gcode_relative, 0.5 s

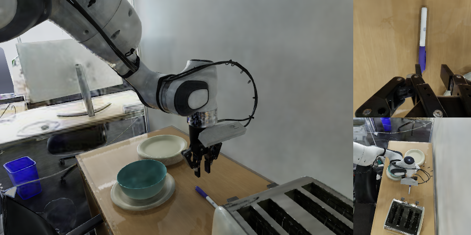R 693 -26 102, 0 0 -100, -98 18 0, 35. Camera 263 -455 525, 58 73 -36, 77 -64 -6

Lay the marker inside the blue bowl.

G91 G1 X0.4 Y-6.1 Z-32.0 A0.2 B0.2 C0.9 S35.5
